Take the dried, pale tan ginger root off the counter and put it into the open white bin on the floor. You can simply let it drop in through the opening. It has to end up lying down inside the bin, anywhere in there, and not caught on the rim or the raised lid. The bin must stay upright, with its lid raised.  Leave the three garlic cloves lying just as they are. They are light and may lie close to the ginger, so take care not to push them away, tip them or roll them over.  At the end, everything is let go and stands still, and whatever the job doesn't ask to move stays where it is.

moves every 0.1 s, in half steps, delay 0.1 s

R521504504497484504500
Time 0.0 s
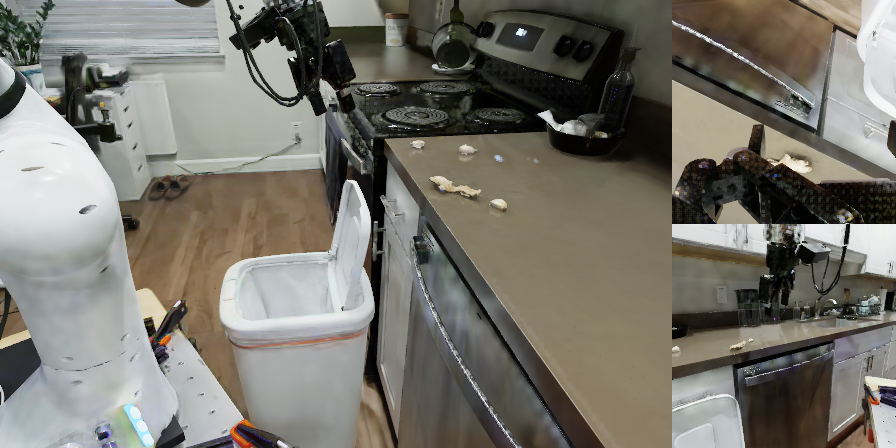C528 R499546436534594492449526582087e408459347

R542510509497470506500
R562514513494458510494
R573516516494452510494
R576516521492448511493
R576514526492446511500
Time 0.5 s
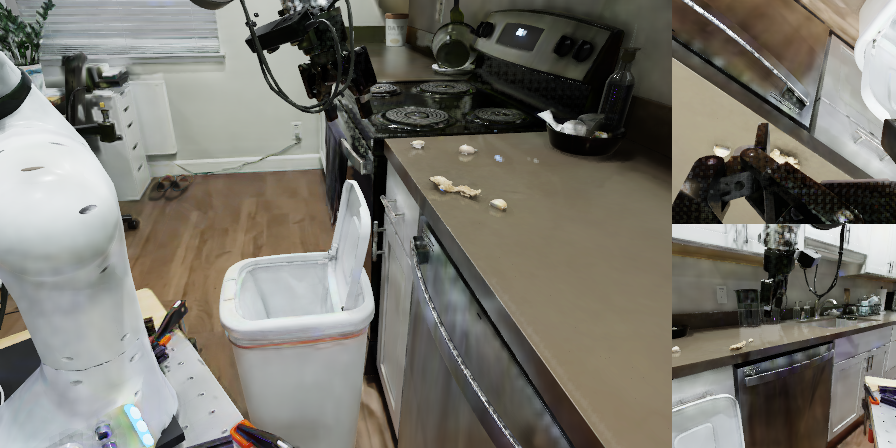C528 R508548437531595496431525568081e413458349

R576512529492446511500
R577512530492446511500
R577514530493446513495
R576514533495446512495
R576516533496446514493
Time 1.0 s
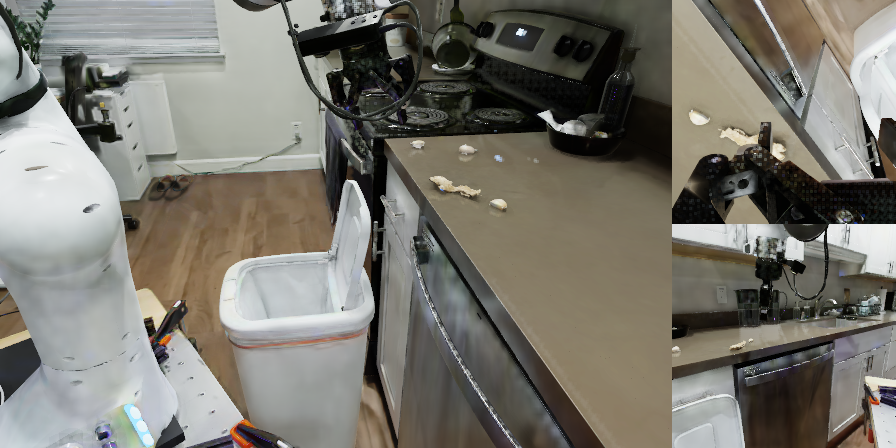C528 R521552439525597500411523540073e425456354

R574516534496446514500
R574516534496446514495
R574516534495446512500
R574518534495446512500
R573518532494446515500
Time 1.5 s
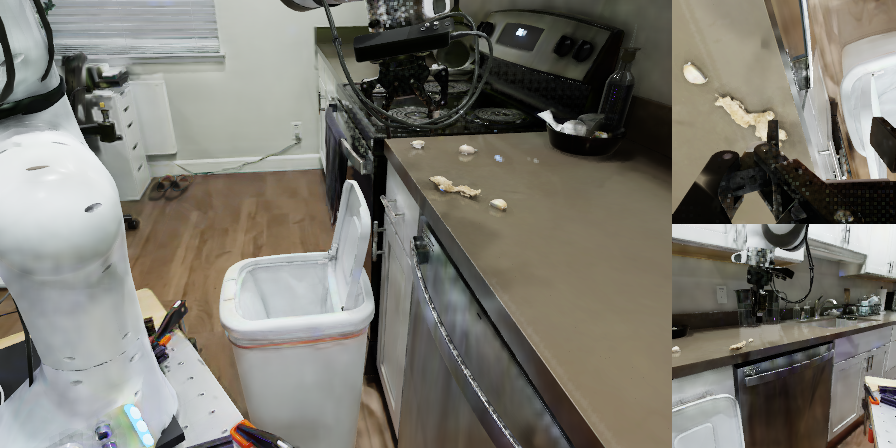C528 R533556442518598503402518507068e437458361

R574518530494448515495
R575518527493448516495
R574518525493448516494
R574520522493448516500
R570520523494450515495
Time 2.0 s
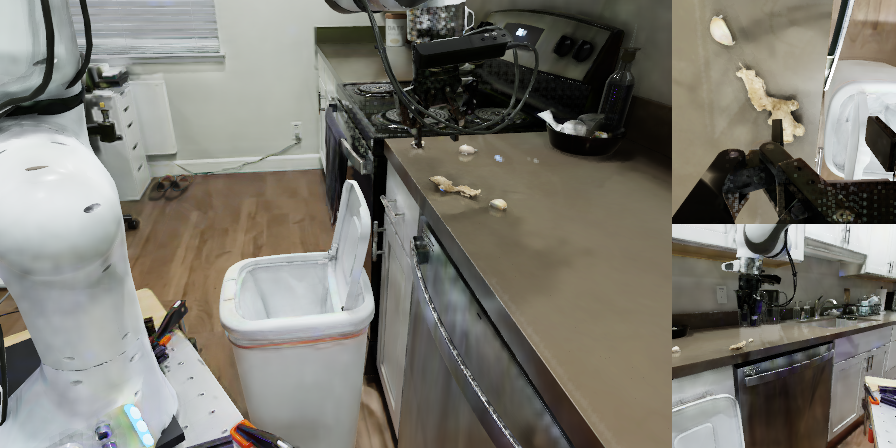C528 R545561445510599503404510474060e450461369

R565518521495456512500
R555514520495462512500
R538504515499474510500
R531500515499480510500
R525498511499482507500
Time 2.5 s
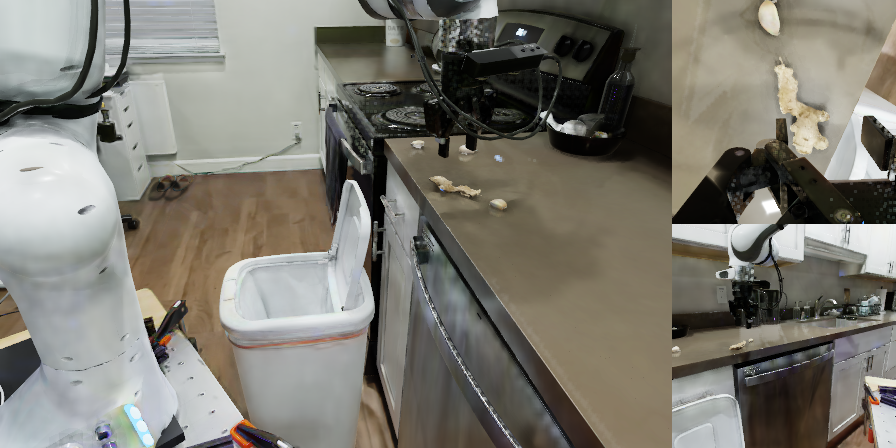C528 R554565447505600501411504454057e459466375

R522498511499482507500
R522500511499482507500
R521500509499484507500
R521500509499484507500
R521500509499486507500
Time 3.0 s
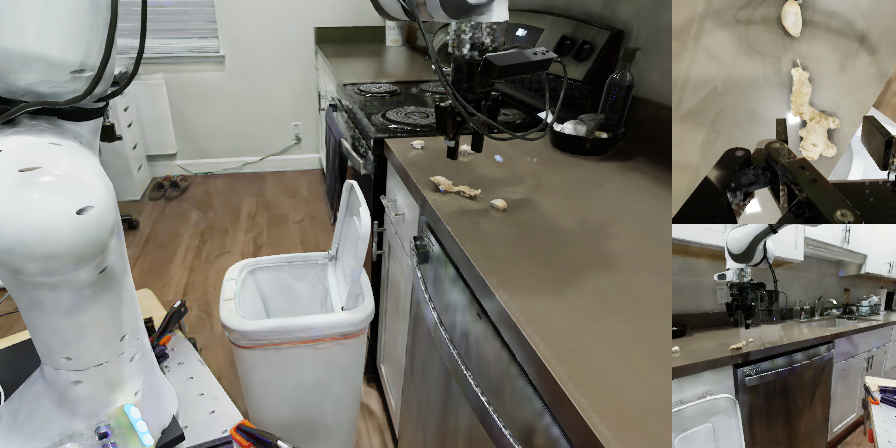C528 R557566448503600500416502445057e463469377

R516498507501490506500
R511494508501494506500
R506492506500496504500
R503490505
R500490504
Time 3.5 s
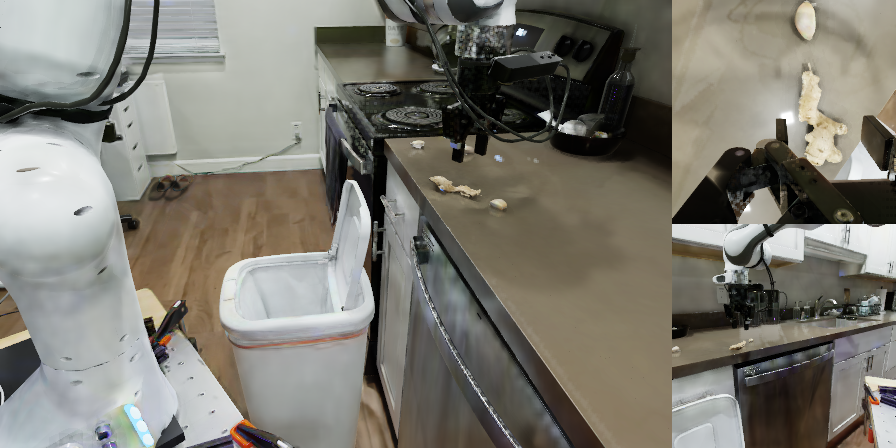C528 R559567448501600499418501442057e466470378

R502490503
R502490503
R503494501
hold
hold
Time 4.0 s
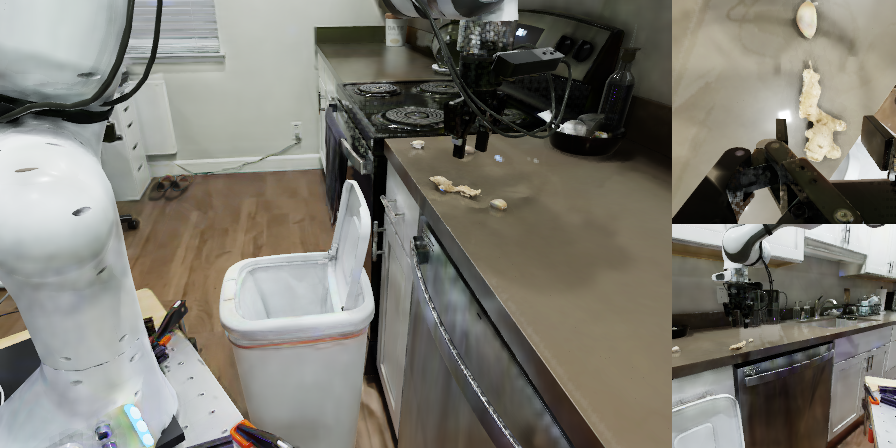C528 R559566448500600499419500441057e466471379

hold
hold
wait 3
R499530498
R499560498
R500586496
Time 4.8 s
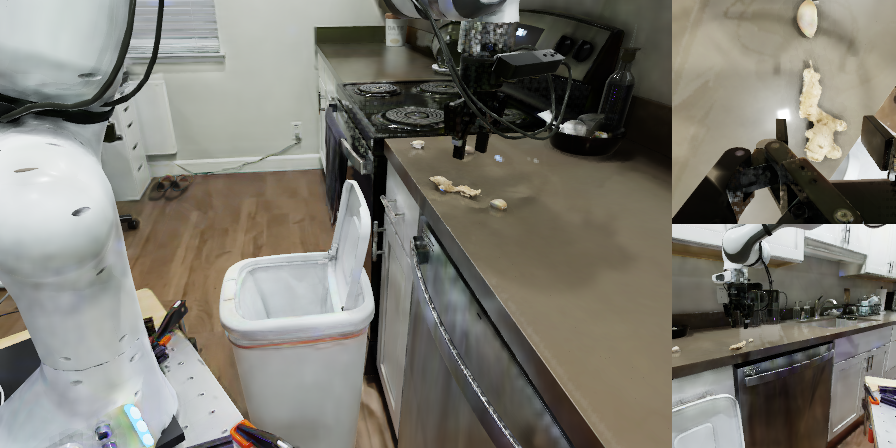C528 R559568448499600499419499441057e467472379

R501594497
R503590498
R502570499
R503552501
R503528501504500495460
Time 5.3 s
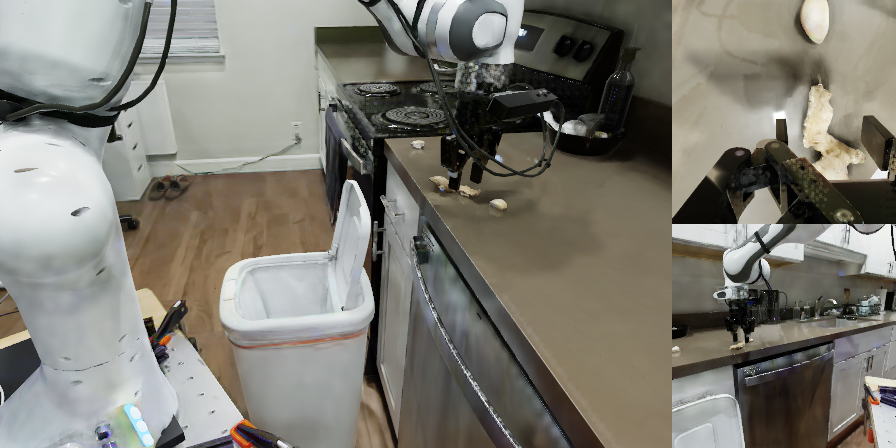C528 R559583448497600499419497442057e471475381

R502514499504500495460
R502504499503500494460
R502502499502500495460
R500502500502500495465
R499502498503500496474
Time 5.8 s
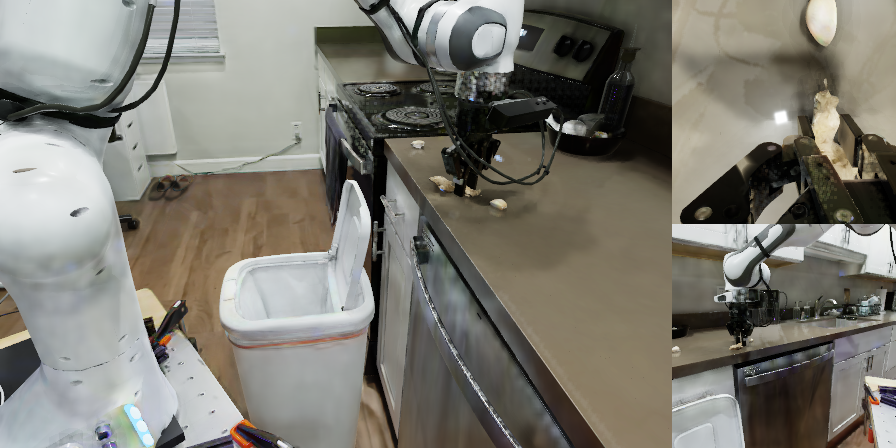C528 R559585448498600499419498442021e471475381

R498502497503500496479
R497502495501500497479
R495500496501500497479
R495502496
R495502496
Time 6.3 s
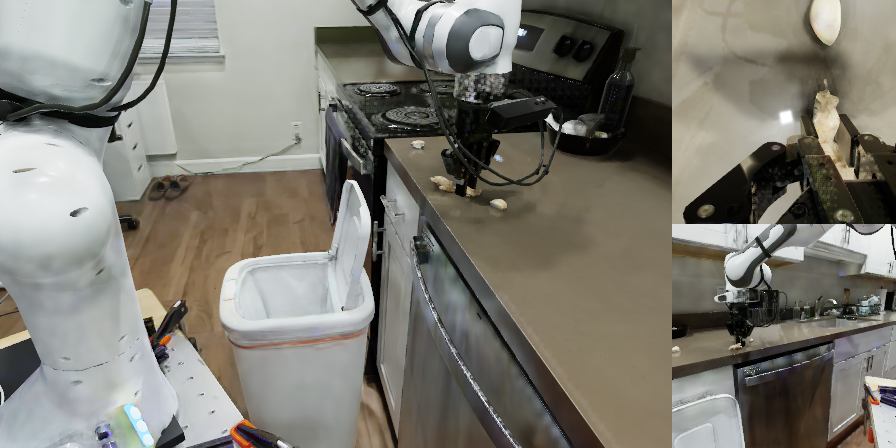C528 R560585449500600501419501442021e471475381

R497502495
R498502497
R499476498
R501452497
R502416499
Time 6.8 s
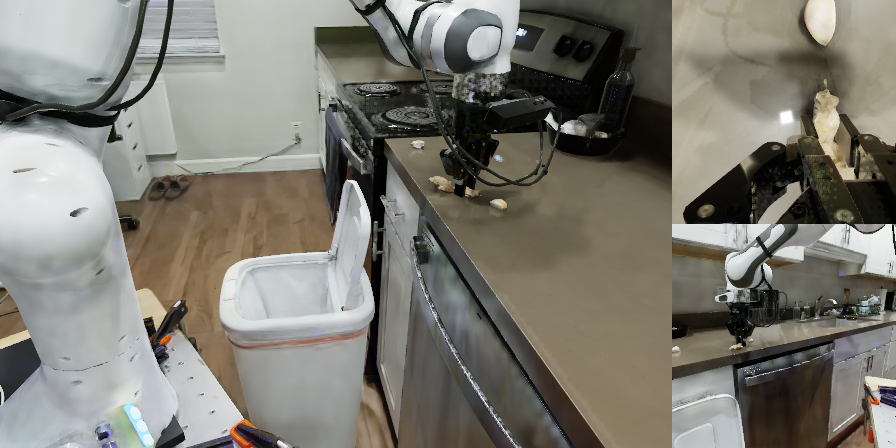C528 R559584448500600501419501442021e469473380

R499384498
R500400500
R503430501
R503464501
R503488501
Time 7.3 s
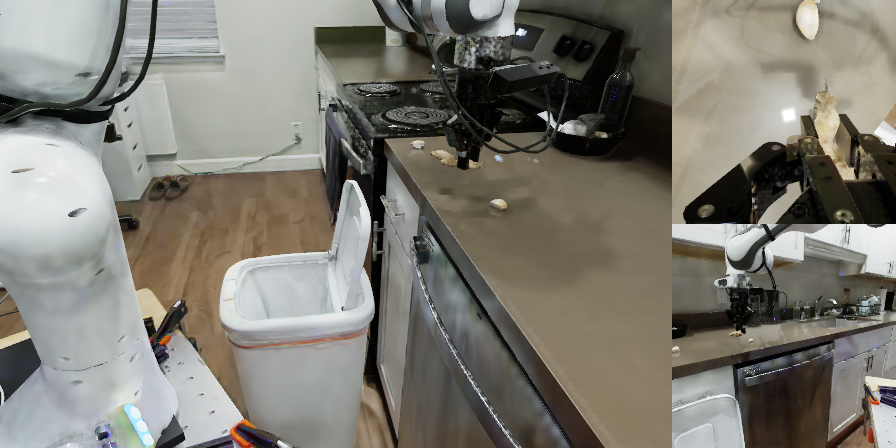C528 R559570448502600501419502442021e466470378

R504494503
R505494504
R507494505
R508494507
R507498505
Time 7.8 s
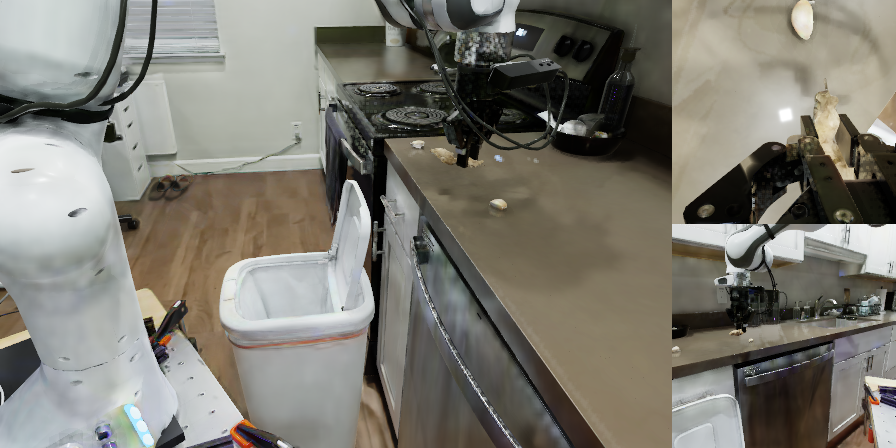C528 R559569448500600501419500442021e466470378

R506500503
R504502503
hold
hold
hold
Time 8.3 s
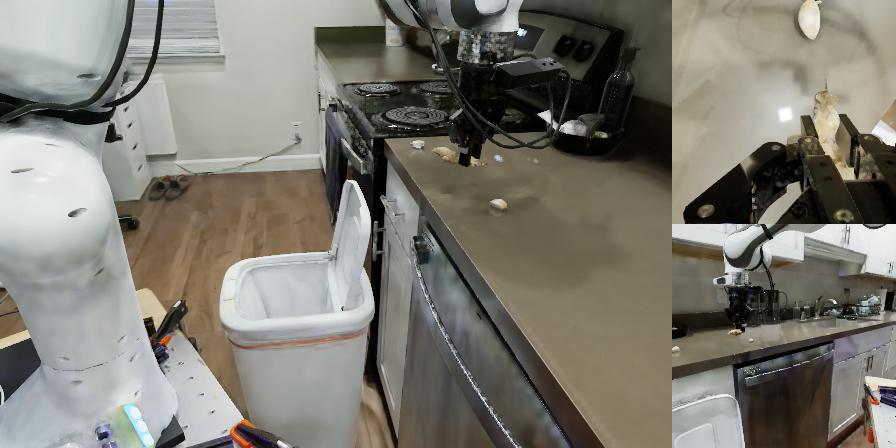C528 R560570448500600500419500442021e467471378

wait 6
R471498509
R444498522
R417498533
R427496525
R421496523
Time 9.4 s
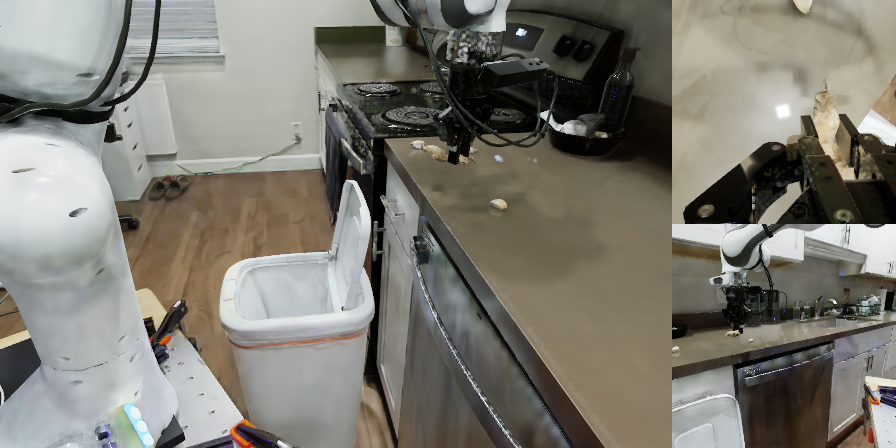C528 R552570453499600500419499441021e465470378

R420498522
R411502525
R430504519
R428506522
R426506523
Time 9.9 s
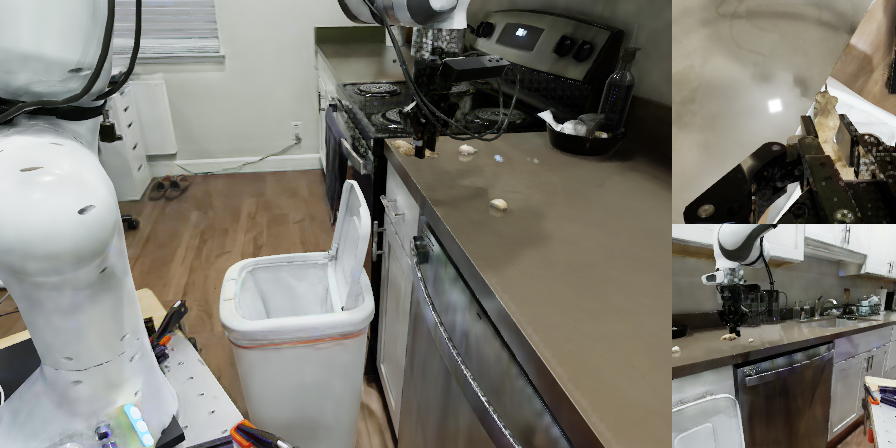C528 R538569459498600499419498441021e459467378

R418508530
R435506523
R432508522
R429510524
R420514529
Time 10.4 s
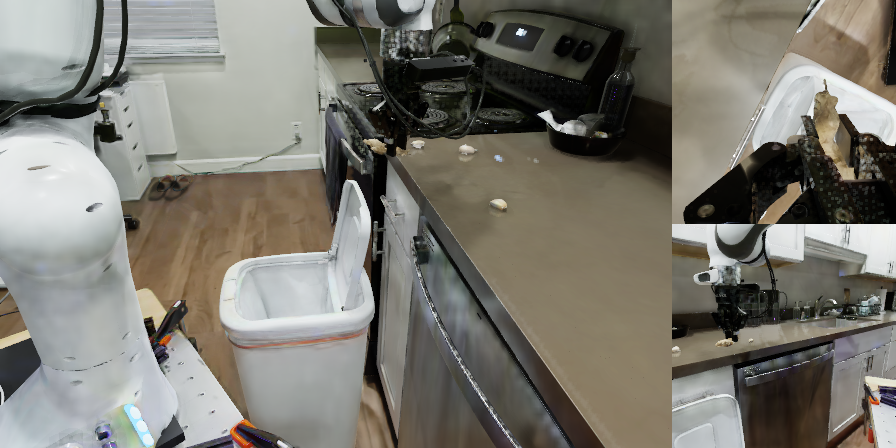C528 R525570464498600499419497441021e454465378

R435512523
R433512524
R431514525
R422518528
R437514522
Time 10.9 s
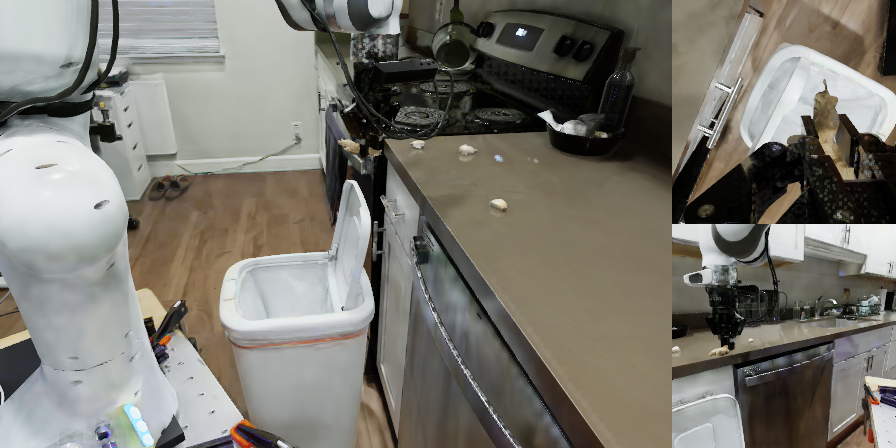C528 R512573471498600499419497441021e451464378

R435518523
R433520524
R424524529
R439520523
R438522524
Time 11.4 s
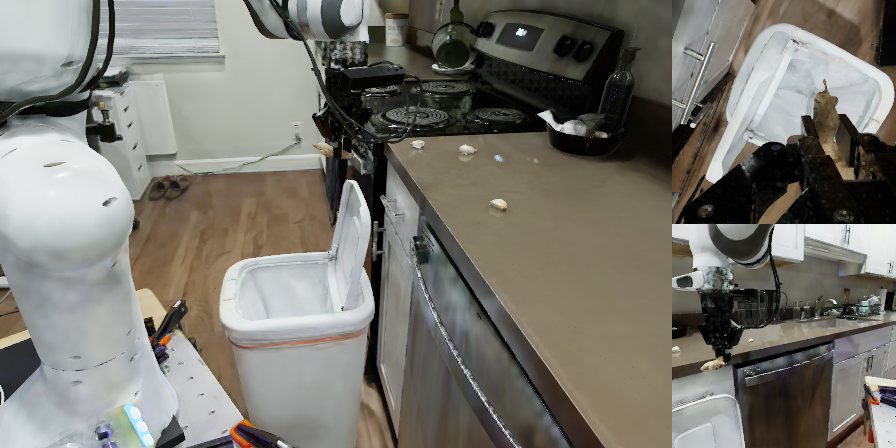C528 R498576476498600498419498441021e448464380

R437526526
R428532531
R443528525
R440534529
R440542532
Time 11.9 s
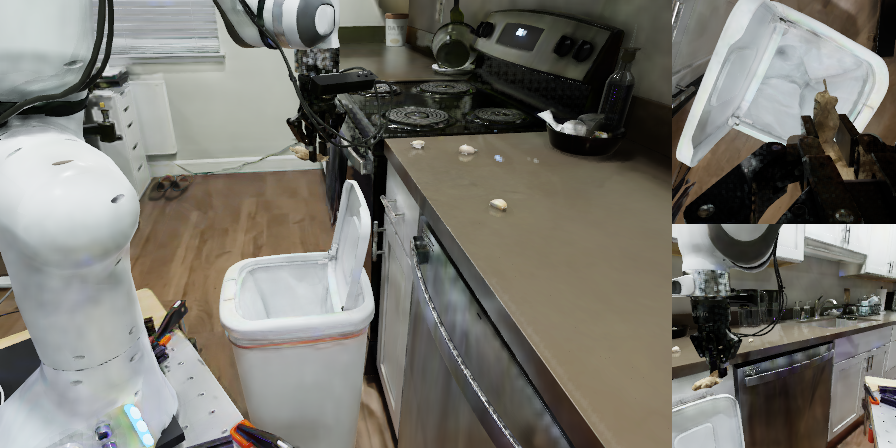C528 R486580481499600498419498441021e446464381

R434548534
R445542529
R453540526
R463536523
R466534521
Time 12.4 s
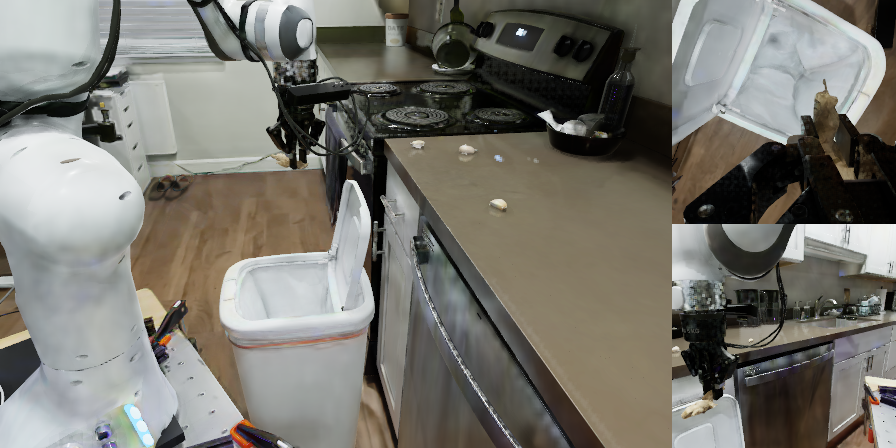C528 R476586485499600498419498441021e446465385

R470532519
R473530517
R478526514
R482522513
R485520513
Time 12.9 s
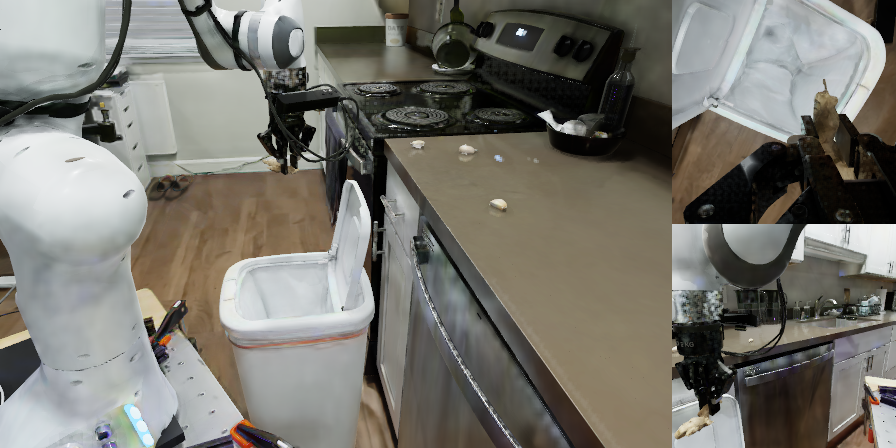C528 R471590488499600498419498441021e446466387

R485520513
R483520514
R486518512
R491514509
R495512507
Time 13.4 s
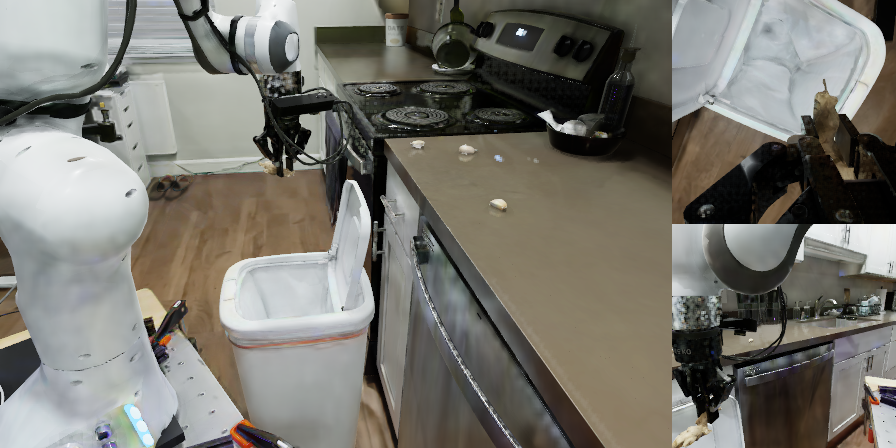C528 R468591489499600498419499441021e446467388

R497510506
R498508508
R497508506
R497508504
R500508500
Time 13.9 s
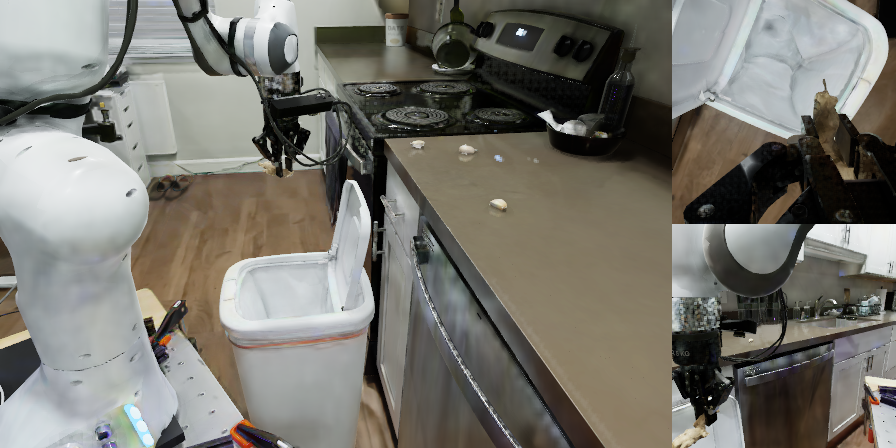C528 R468592490500600500419500441021e446467388

R502504499
hold
hold
hold
hold
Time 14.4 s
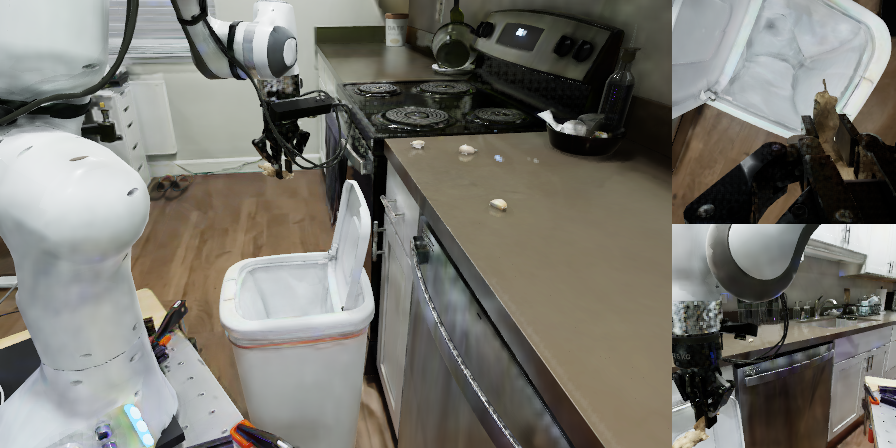C528 R468593490500600500419500442021e446467389

hold
R500494500500500500540
R500492500500500500540
R500464500500500500540
R500438500500500500540
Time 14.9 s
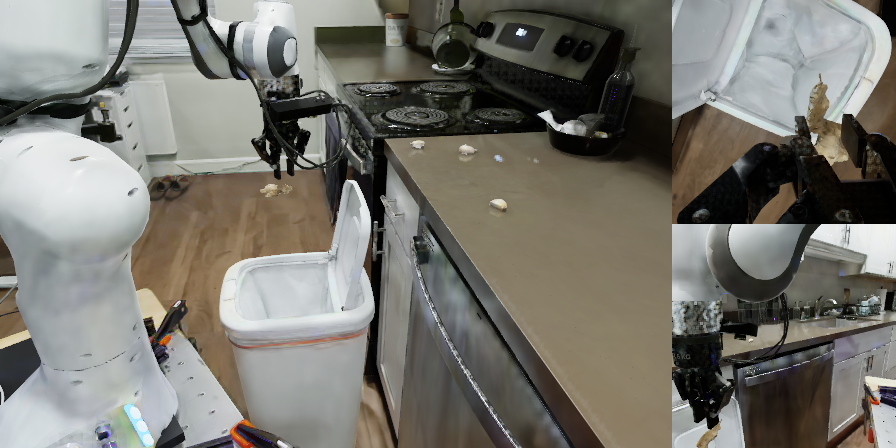C528 R468592490500600501419500442039e445467388

R499396498498500501540
R496362493497500502540
R492386491496498505531
R490424490496498505522
R489466488497496506513
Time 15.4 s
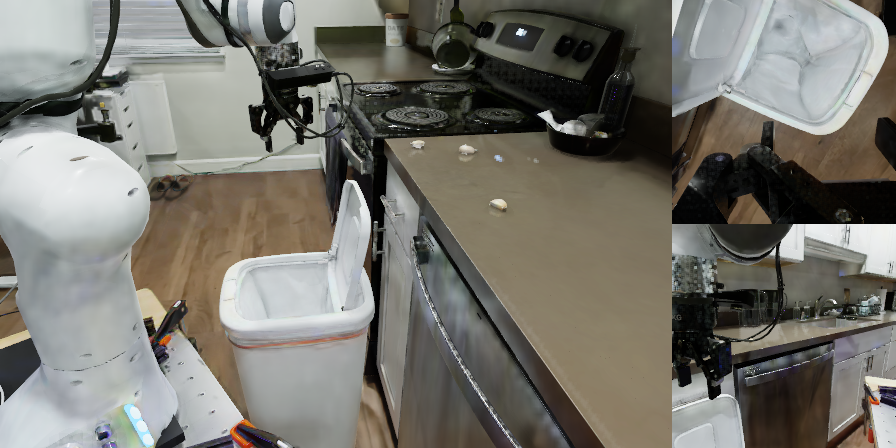C528 R470575491503600502418504443083e442464383

R489492488495496507500
R490502490496496509500
R490502490496496509500
R493500495497498506500
R496498497
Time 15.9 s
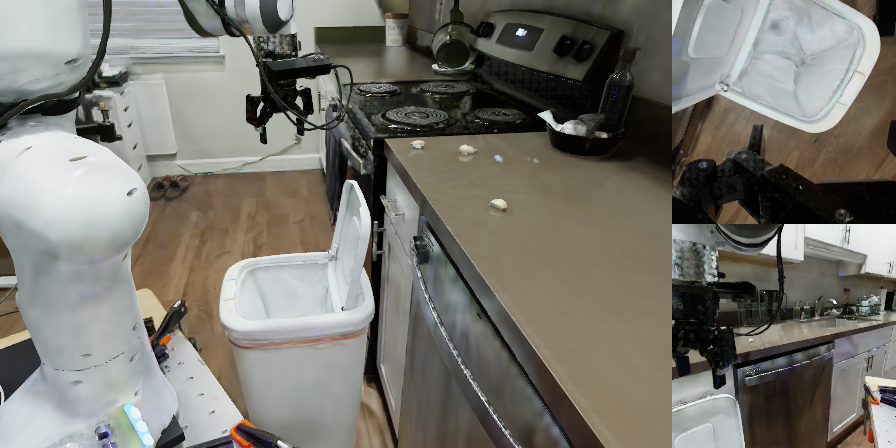C528 R468574489501600500419501442087e441463381

hold
R497498504
R500498504
R500498504
hold
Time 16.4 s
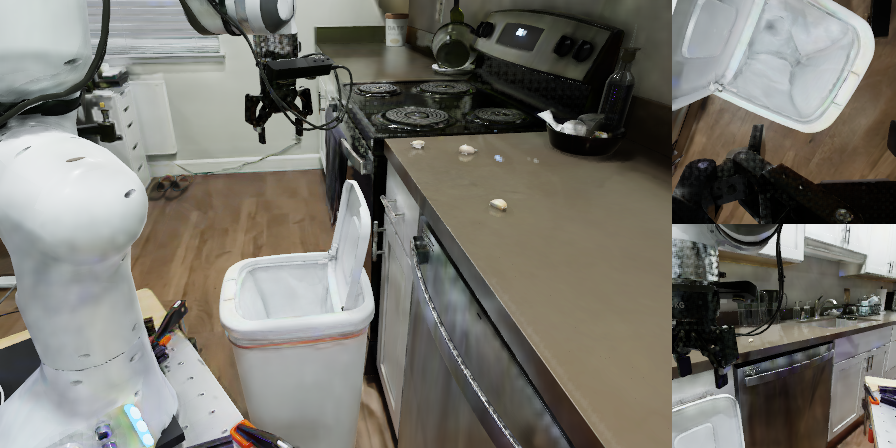C528 R468574489500600500419500442087e441463381

hold
hold
hold
hold
hold
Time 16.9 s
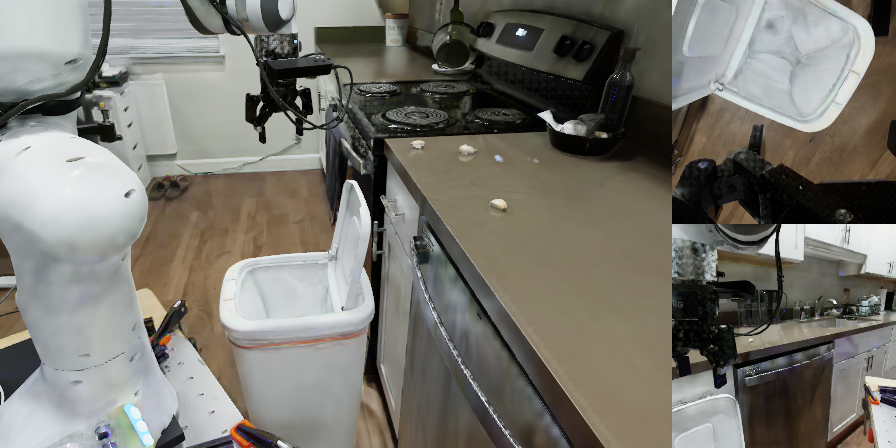C528 R468574490500600500419500442087e441463382

hold
hold
hold
hold
hold
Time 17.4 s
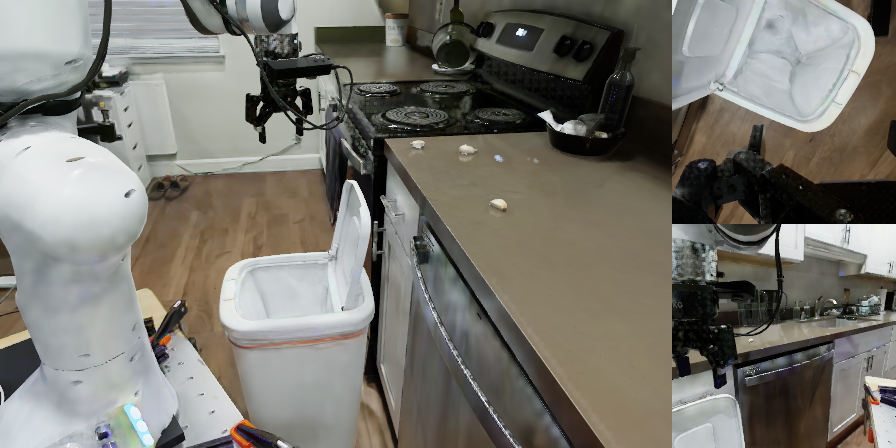C528 R468574490500600500419500442087e441463382

hold
hold
hold
hold
hold
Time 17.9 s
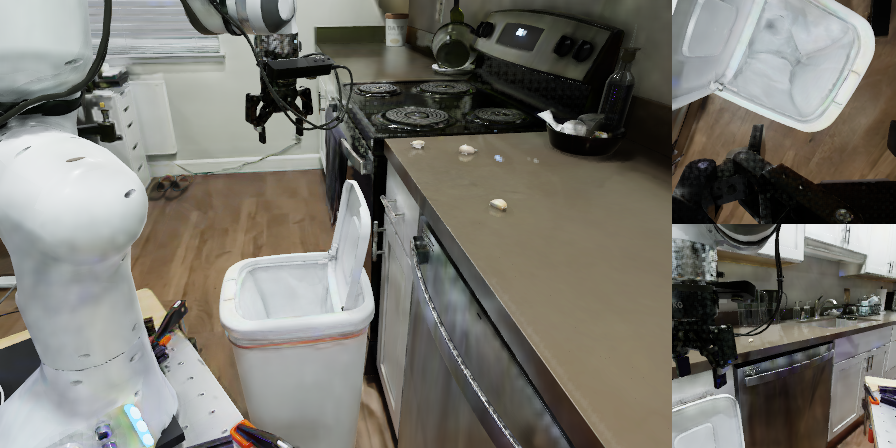C528 R468574490500600500419500442087e441463382

done
